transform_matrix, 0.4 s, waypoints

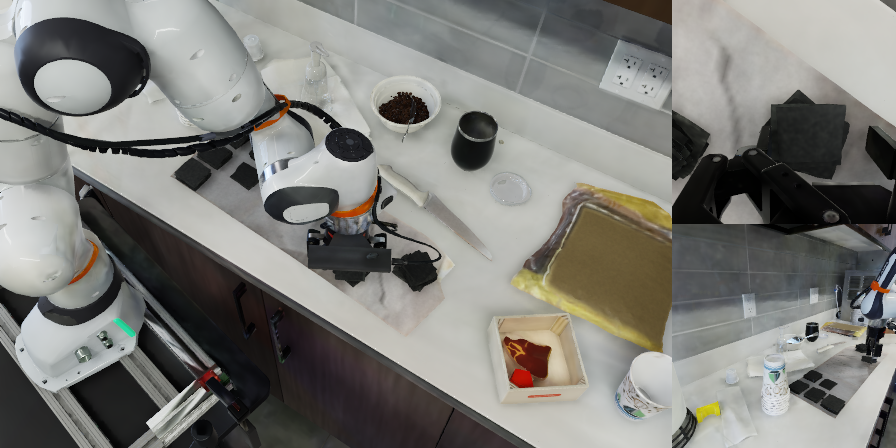R 382 -236 18, -1 -1 -100, -67 74 0, 72. Camera -50 -661 1043, 39 41 -82, 72 -69 0
matrix: -0.741 -0.671 -0.006 0.382 -0.671 0.741 -0.011 -0.236 0.012 -0.004 -1.000 0.018; gripper: 0.072

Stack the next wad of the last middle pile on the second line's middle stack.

matrix: -0.734 -0.680 -0.003 0.384 -0.680 0.734 -0.001 -0.241 0.003 0.002 -1.000 0.019
